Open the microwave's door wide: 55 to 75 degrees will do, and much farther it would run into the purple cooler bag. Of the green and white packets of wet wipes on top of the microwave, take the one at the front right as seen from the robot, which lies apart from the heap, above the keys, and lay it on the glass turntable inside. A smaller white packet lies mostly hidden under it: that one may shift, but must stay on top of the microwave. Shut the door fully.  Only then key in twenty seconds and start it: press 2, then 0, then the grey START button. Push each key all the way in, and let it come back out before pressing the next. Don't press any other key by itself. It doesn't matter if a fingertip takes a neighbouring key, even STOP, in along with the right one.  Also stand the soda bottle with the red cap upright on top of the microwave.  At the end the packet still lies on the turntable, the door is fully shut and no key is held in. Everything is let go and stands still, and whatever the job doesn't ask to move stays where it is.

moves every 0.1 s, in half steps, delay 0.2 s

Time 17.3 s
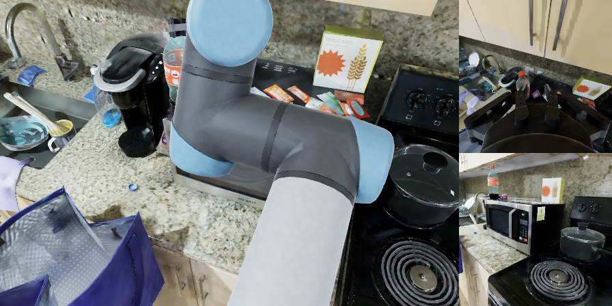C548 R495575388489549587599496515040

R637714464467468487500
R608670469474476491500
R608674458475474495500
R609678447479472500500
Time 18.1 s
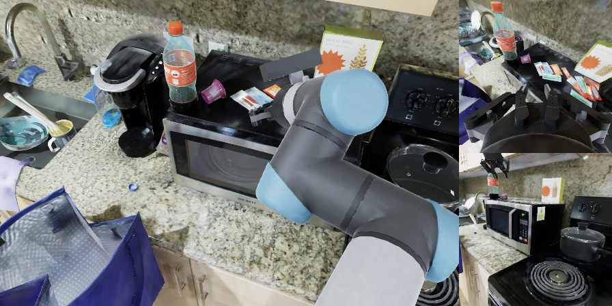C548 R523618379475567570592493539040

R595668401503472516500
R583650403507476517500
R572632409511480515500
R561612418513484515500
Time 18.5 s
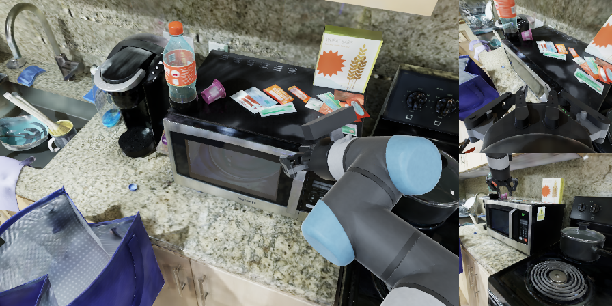C548 R536638367463566565586498551040

R550592430512488513500
R539574444512492511500
R527554458509496510500
R517538474506498506500
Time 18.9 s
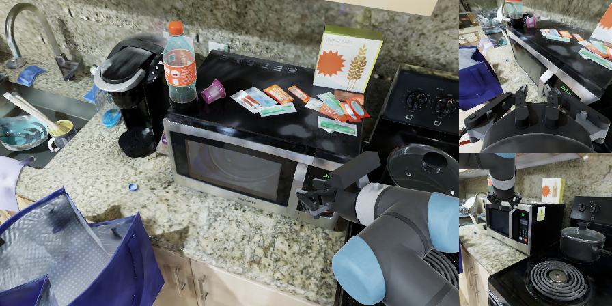C548 R543650357455561566582499557040

R510524484504498505500
R504516492
R501512497
R499512498
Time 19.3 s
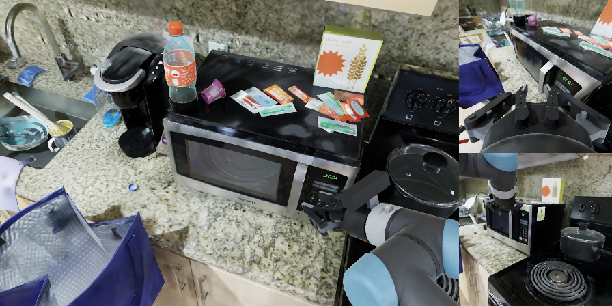C548 R545653354453558567582499557040

R500510500
R500510500
R500506500
R500504500
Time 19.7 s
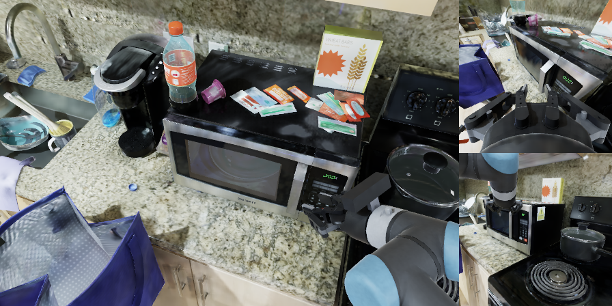C548 R545654354453557567582500558040

hold
hold
hold
hold
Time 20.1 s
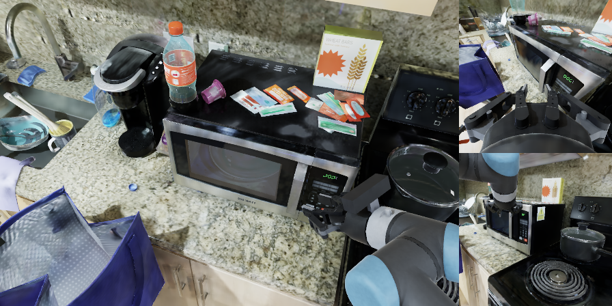C548 R545655354452557567582500558040

R500502506
R500506513
R498514521
R496518528
R494522533
R493524538
R493524538
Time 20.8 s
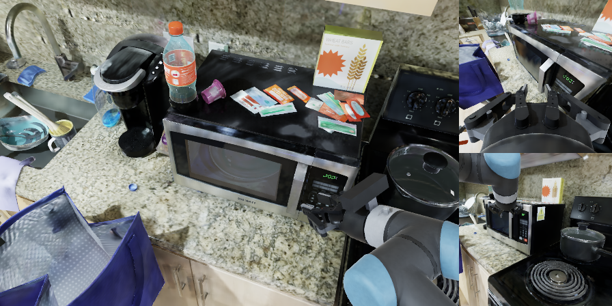C548 R545657356453557567582500558040

R493526540
R493526540
R493526540
R492524540
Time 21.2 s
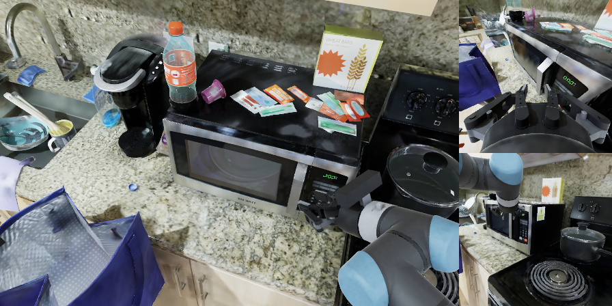C548 R544660361453557567582500558040

R492524540
R487522538
R484522536
R483520533
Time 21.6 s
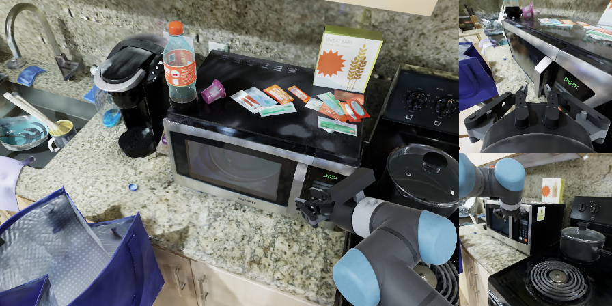C548 R543663365453557567582501558040

R482520531
R484518524
R487514519
R485510513
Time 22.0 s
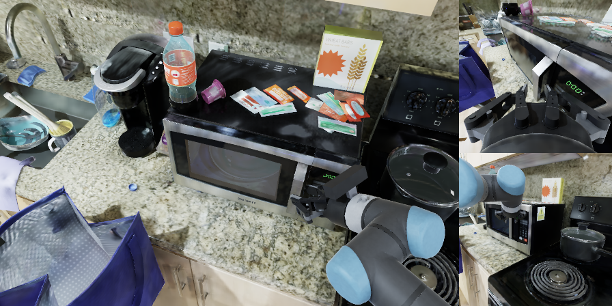C548 R542666369453557567582500558040

R481506508
R482504502
R480502496500502500500
R479500488499504498500
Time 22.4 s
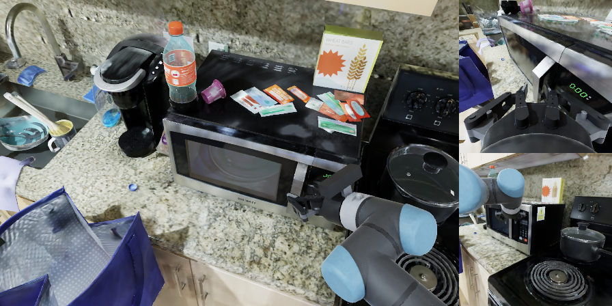C548 R540667370453557567582500558040

R480498481499506498500
R477496474499508498500
R473496467500508500500
R470496463500508500500
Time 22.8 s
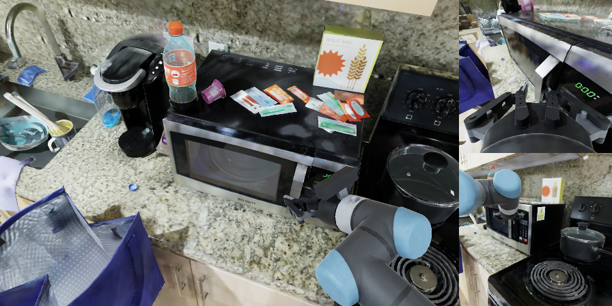C548 R538668369454557568583500556040

R469496459500508500500
R469494459502508499500
R469494461502508499500
R471494461501510497500
